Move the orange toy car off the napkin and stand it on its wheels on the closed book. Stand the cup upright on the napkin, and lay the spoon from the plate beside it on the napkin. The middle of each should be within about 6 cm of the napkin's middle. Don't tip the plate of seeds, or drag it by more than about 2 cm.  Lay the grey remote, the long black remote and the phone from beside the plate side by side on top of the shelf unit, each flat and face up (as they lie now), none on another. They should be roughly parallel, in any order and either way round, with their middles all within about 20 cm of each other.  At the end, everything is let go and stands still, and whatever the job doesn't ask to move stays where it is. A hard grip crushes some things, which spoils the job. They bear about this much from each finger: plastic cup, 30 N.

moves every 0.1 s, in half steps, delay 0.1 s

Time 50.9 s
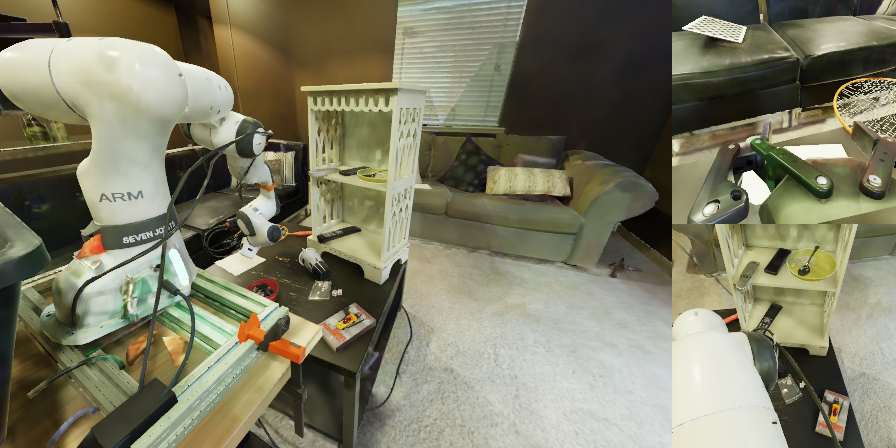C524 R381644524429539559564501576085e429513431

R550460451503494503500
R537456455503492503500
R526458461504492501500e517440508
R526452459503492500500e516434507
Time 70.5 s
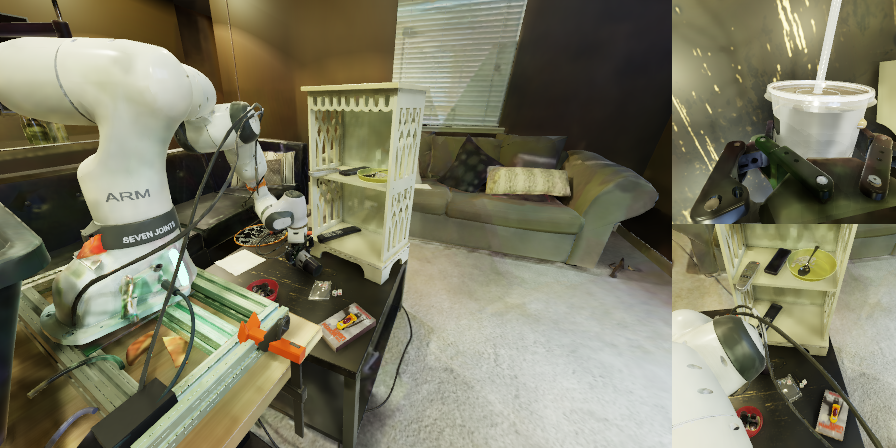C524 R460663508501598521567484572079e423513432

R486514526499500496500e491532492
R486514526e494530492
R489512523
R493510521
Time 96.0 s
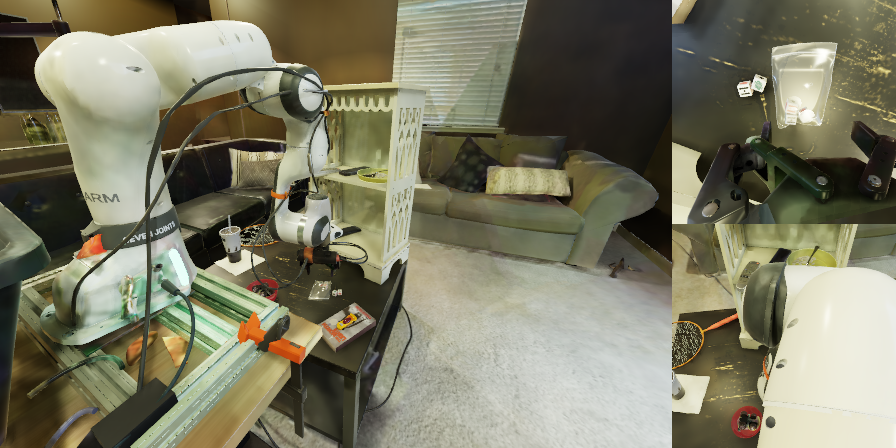C524 R485657468499599517401497511085e469493416

R509554520
R507538518
R507534515
R506530514
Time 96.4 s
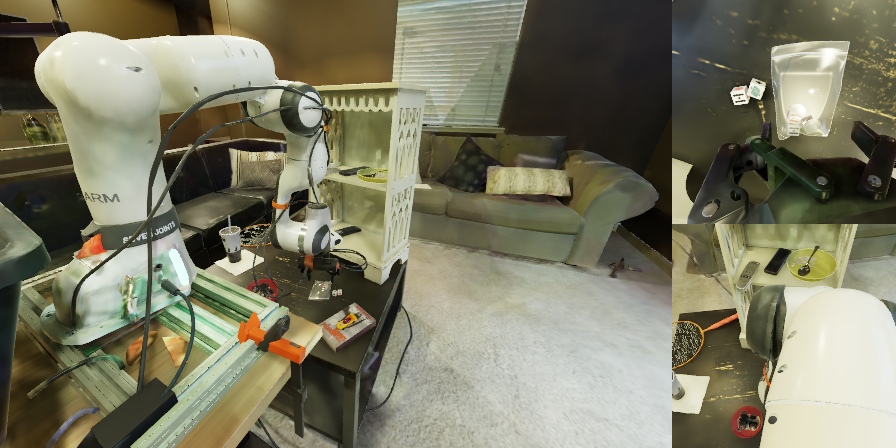C524 R485663469500598517401498511085e468501415

R504528513
R503524511
R503522511
R503524511
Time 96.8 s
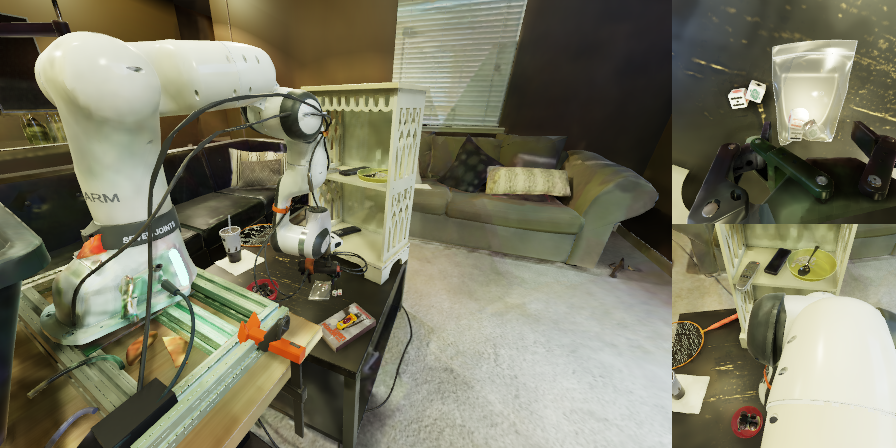C524 R486665469500598518401498511085e468503415

R503526511
R502524510
R502520510
R500514508
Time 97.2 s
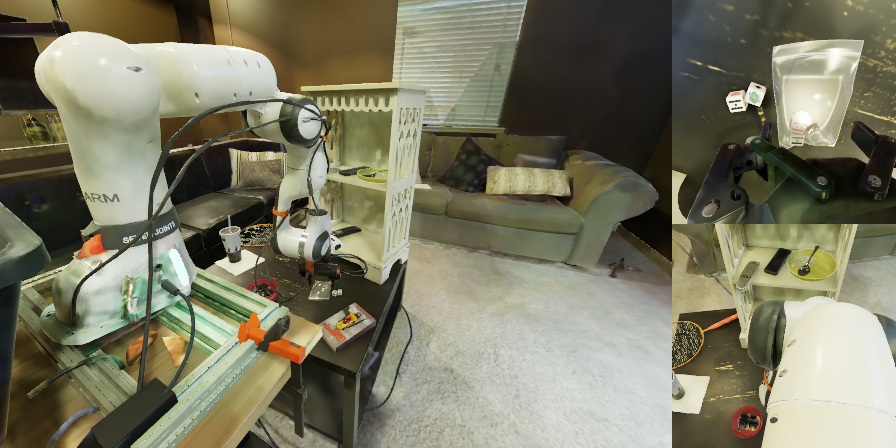C524 R486668469500598518401498511085e468506415

R502510510
R502506510
R500506508
R499506507
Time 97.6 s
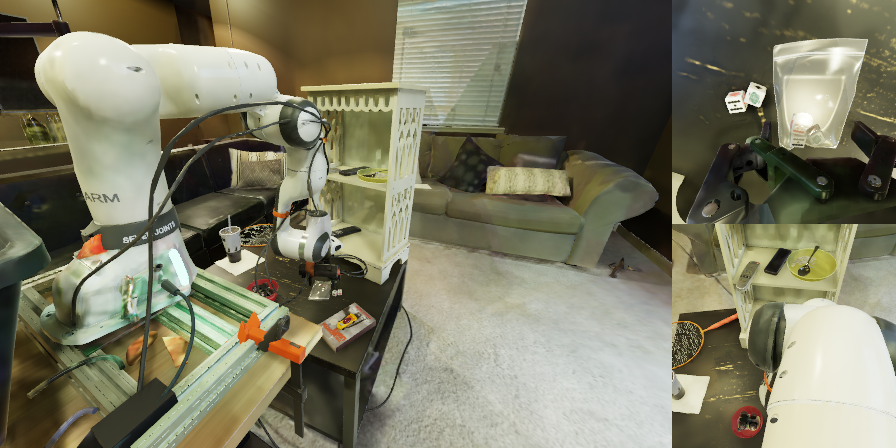C524 R486668470501598518401499510085e468507415

R497506503
R499504501
hold
hold
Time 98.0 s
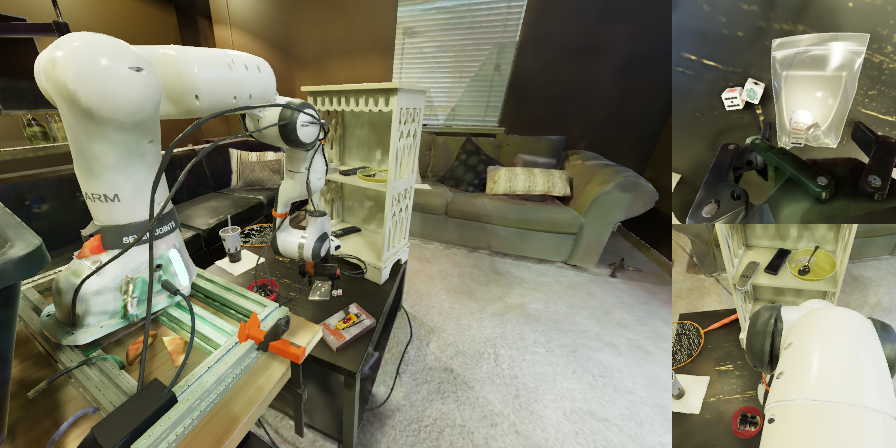C524 R486669471501598518401499510085e467507415

hold
hold
hold
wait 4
R500498497500500500481
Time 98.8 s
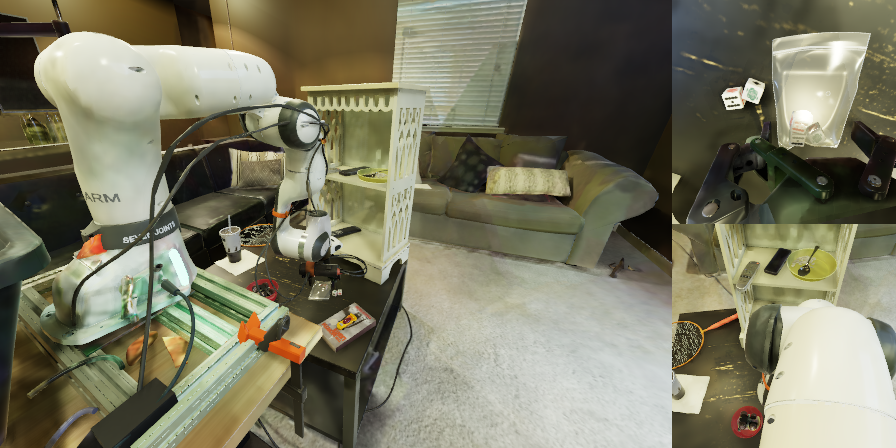C524 R486669471501599517401499510085e467507415

R500498497500500500481
R500498497500500500484
R500498497500500500494
hold
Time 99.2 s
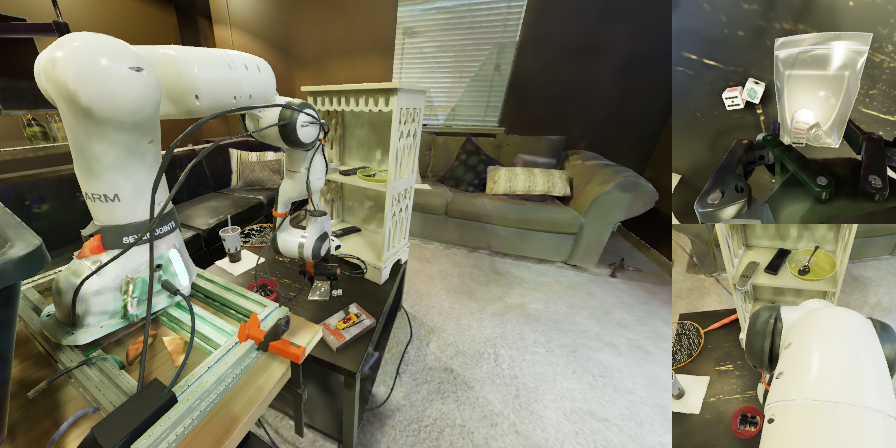C524 R486669471501599517401499510069e467507415

hold
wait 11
R503492514
R506486528
R509486545
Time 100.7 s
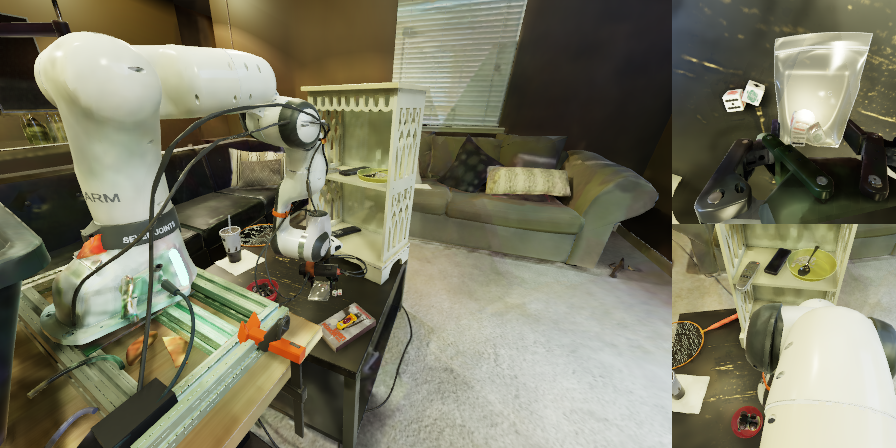C524 R486669470501599517401499511069e467507415

R511488558
R510492562
R508498549
R506502542
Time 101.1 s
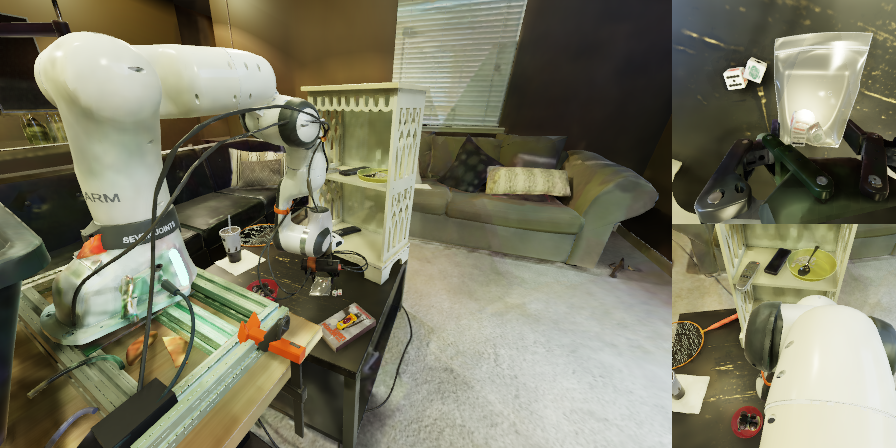C524 R487667476501598518401499511069e467507416

R506508537
R506510537
R505512538
R503514534
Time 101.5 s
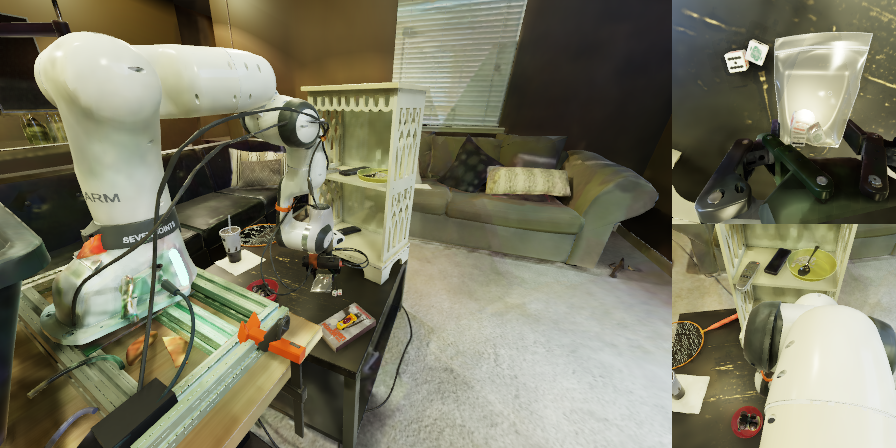C524 R488666479500599517401499510069e467507416

R502520532
R502524532
R502524532
R503522528
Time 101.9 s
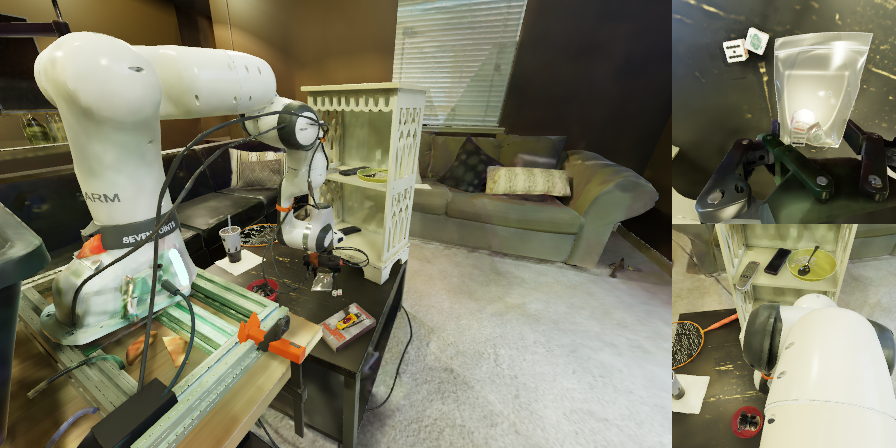C524 R488667481500599517401499510069e466508416

R503518525
R502516521
R500514520
R500512520
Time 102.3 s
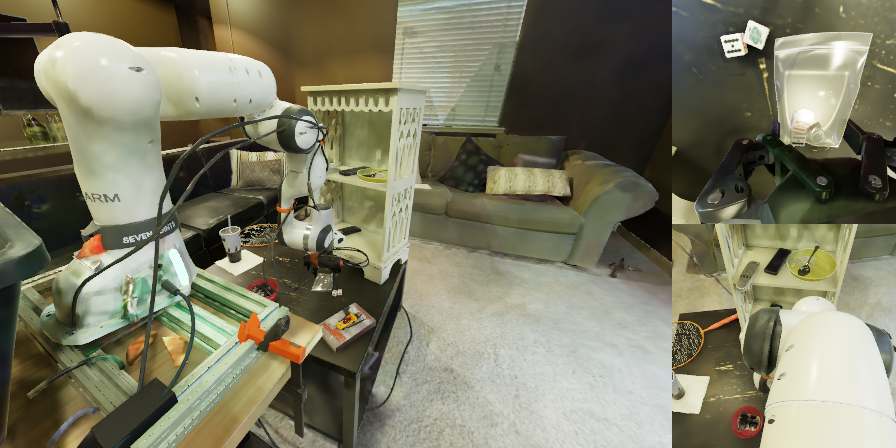C524 R488668482500599517401499510069e466510416

R500512520
R502510518
R503508514
R503504508
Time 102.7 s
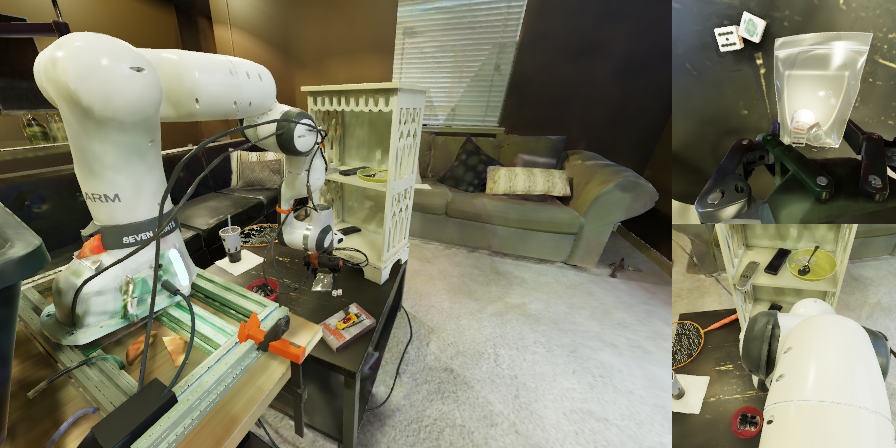C524 R488669484500599517401499510069e465511416

R504502504
hold
hold
hold
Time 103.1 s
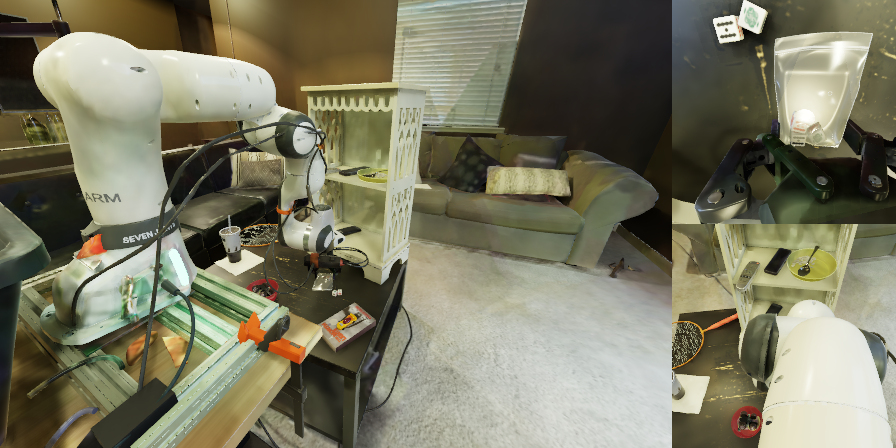C524 R488669485501598517401499510069e464512416

R499500496
R499500496
R499500496
R499500496
R499500496
hold
R499500496500500500517
R499500496500500500517
R499500496500500500515
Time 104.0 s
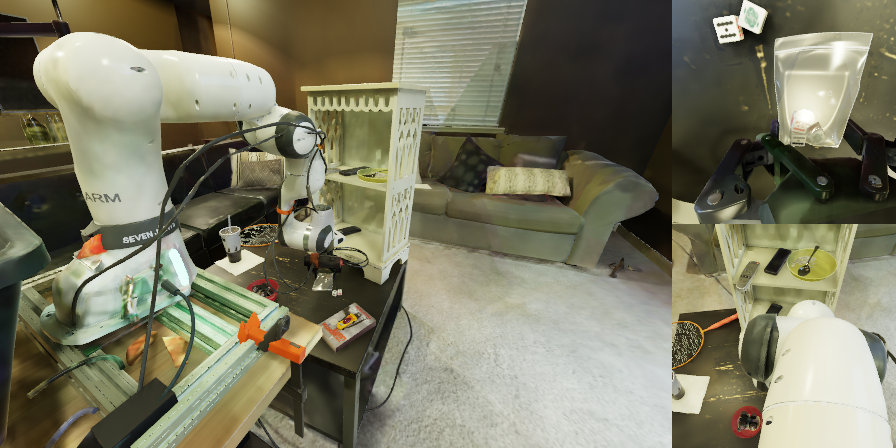C524 R488670484501599517401499510080e464513416

R501496499500500500505
R504494501
R503492503
R503492503
R503492503
R503492503
R501494501
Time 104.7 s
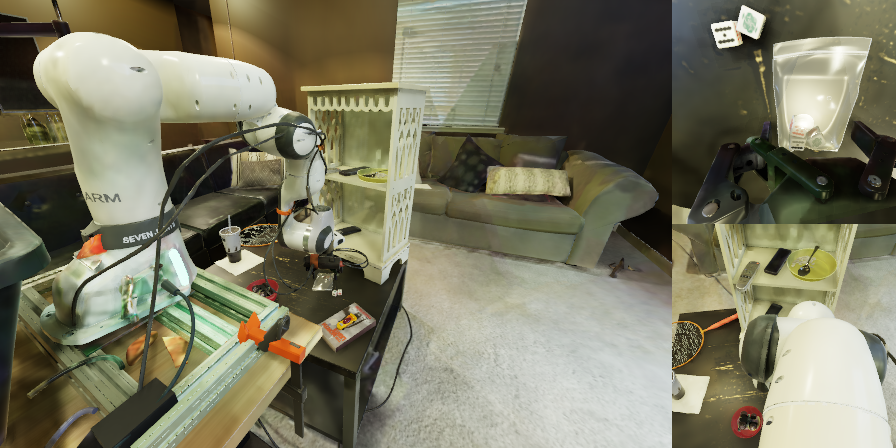C524 R488670484501599517401499511085e464513416

R500496500
hold
hold
hold
hold
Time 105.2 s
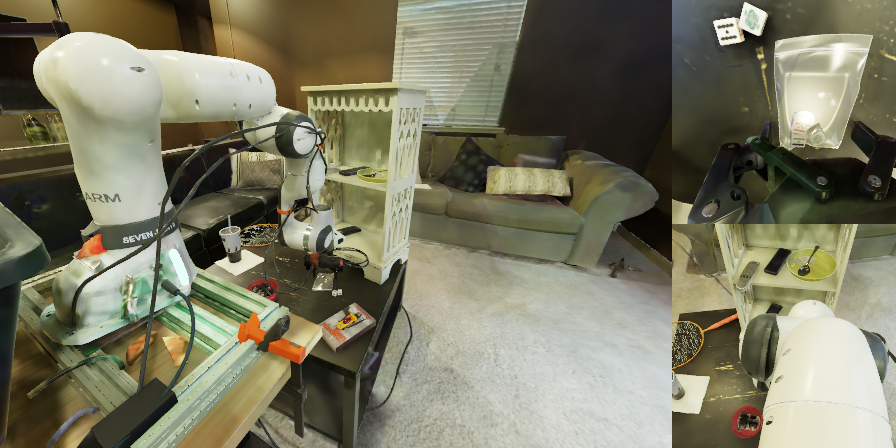C524 R488669484501599517401499510085e465512416

hold
hold
hold
R501474501
R501448501
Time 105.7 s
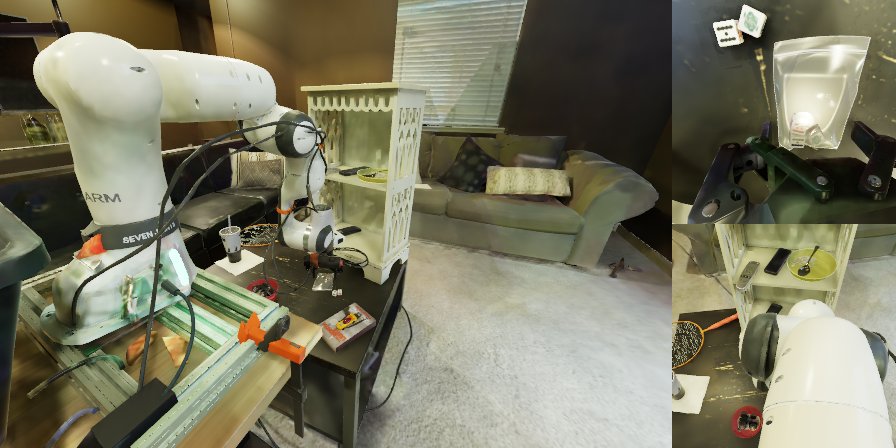C524 R488669484501599517401499510085e465510416

R506404503504502499500
R507366501507504498500
R511340500513510496500
R513328496515516495500
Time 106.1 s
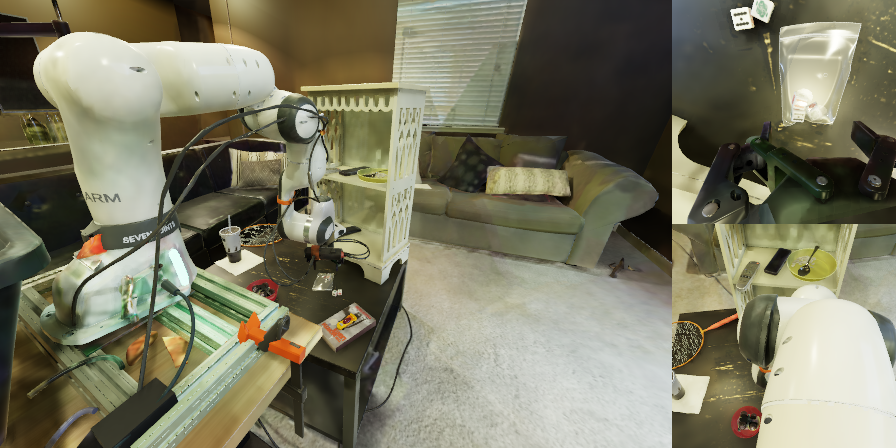C524 R491655487502597522401500510085e466499417

R513324490520520494500
R511326488521522495500
R510328490524524495500
R510328493524524495500
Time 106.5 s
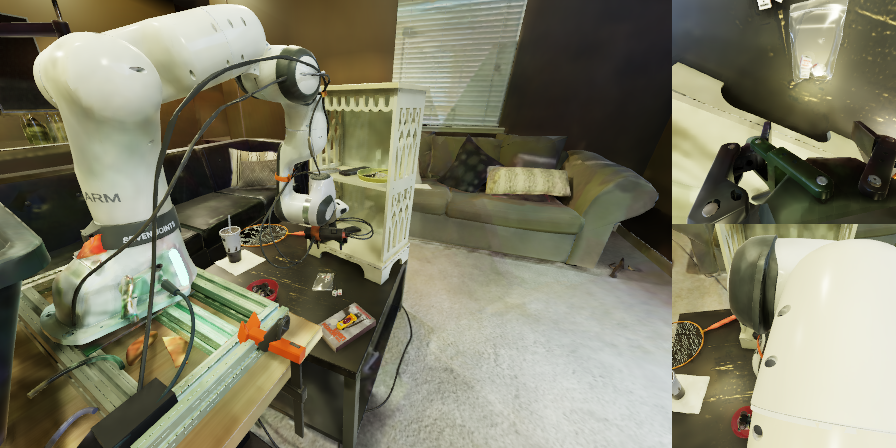C524 R495630489509594534402502519085e467478416

R511328497524524495500
R513328498524524495500
R513328501525524494500
R513330504525522494500
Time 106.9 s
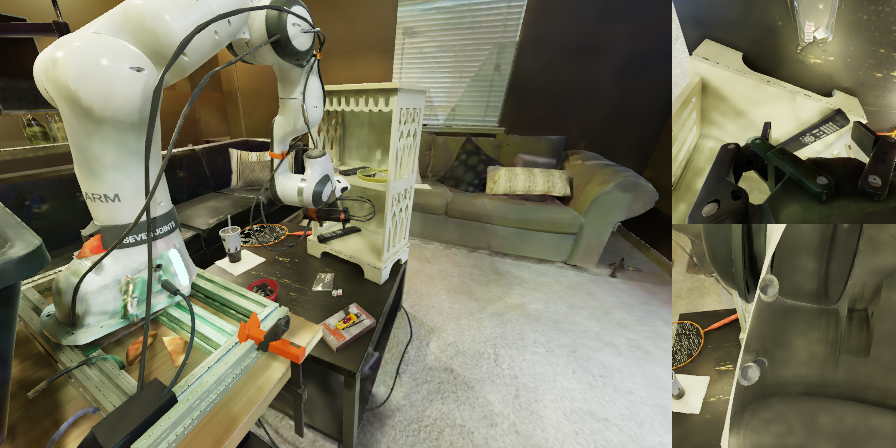C524 R499605490516587546404503529085e464461412

R513332504525522494500
R513332507527522495500
R520332511527524495500
R526334514527526495500
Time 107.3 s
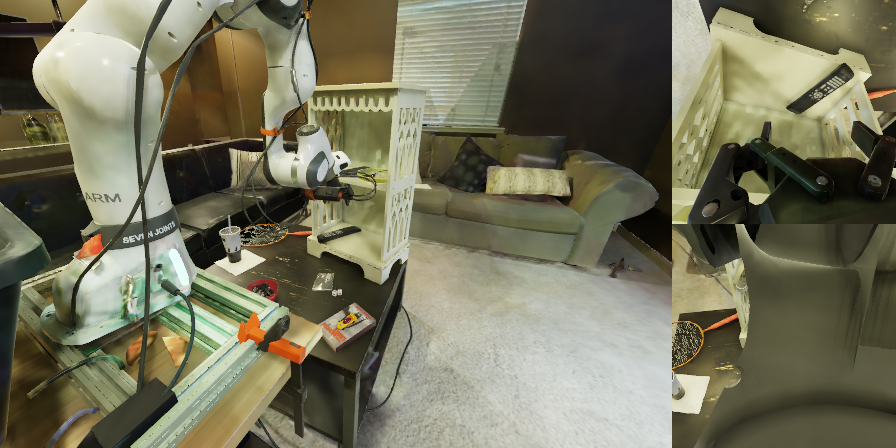C524 R503581491525579555408502538085e458446406

R537342522524528495500
R546350530523528494500
R553370537518528495500
R554388541517528497500
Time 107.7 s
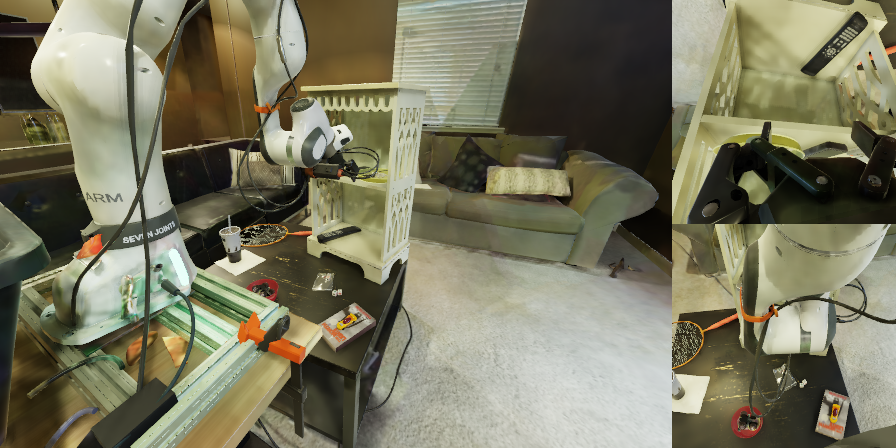C524 R511558494536571560414501550085e452436401

R550416540513524498500
R546436542508522500500
R533462538504514501500
R519482532503508503500
